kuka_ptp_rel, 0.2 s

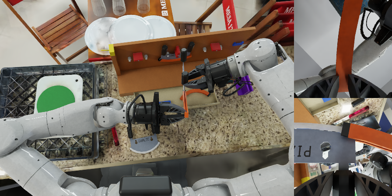R joints 60 -45 -71 -84 -81 -12 -80, 406 -151 335, -10 82 -56, -95 9 29, 24. L joints -19 -40 23 -128 124 29 1, 273 -127 369, -5 -99 15, 81 5 59, 18. Camera 137 4 974, 30 -1 -95, 0 -100 1

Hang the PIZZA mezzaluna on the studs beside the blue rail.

R: GRIP(0.0)
L: PTP_REL {A1 0.22, A2 -0.34, A3 0.13, A4 0.46, A5 0.73, A6 0.02, A7 -0.14}
L: GRIP(0.0)
